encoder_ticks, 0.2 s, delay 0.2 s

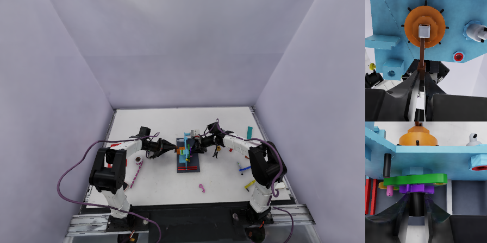R joints 22 111 70 -19 -54 -51, 343 -34 86, -3 87 -49, 100 1 -5, 20. L joints -10 109 64 -27 61 -114, 342 82 128, 0 -88 -47, 100 2 -4, 9. Camera -55 41 878, 62 -2 -79, -4 -100 0
2297,3310,2847,1831,1430,1473,20,1934,3292,2772,1746,2739,756,9

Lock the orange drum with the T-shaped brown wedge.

2297,3310,2847,1831,1430,1473,7,1932,3296,2775,1748,2733,763,0
